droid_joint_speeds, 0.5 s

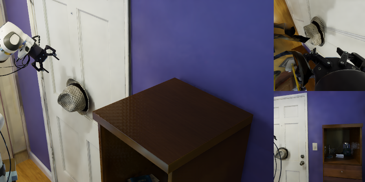R joints -30 -40 82 -116 1 131 133, 367 498 -206, 68 -8 -73, 72 29 63, 88. Camera 239 -1432 660, 27 84 -48, 95 -31 0

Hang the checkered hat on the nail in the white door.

done
